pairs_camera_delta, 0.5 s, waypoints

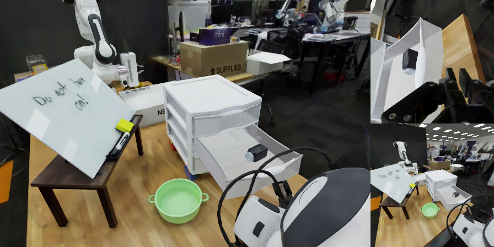R 227 171 458, 38 -1 92, 32 94 -12, 14. Camera 594, -4 -87 -49

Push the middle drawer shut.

position x=+13 y=+7 z=+67 rotation rx=+18.8 ry=-5.0 rz=+13.1 grip=-14
